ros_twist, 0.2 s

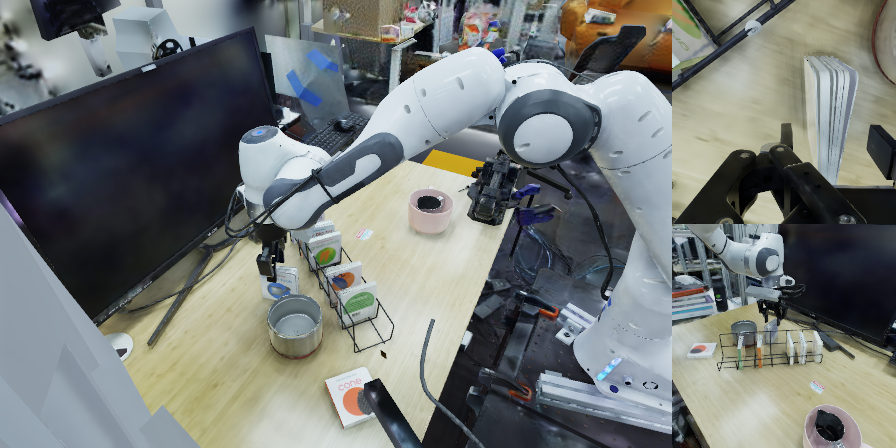R 685 222 99, -1 0 -100, -38 92 0, 55. Camera 189 731 798, 42 -65 -63, -84 -55 0

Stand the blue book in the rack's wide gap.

twist: {linear: {x: -0.003, y: 0.002, z: -0.035}, angular: {x: 0.00, y: 0.00, z: 0.00}}
gripper: {position: 0.055}
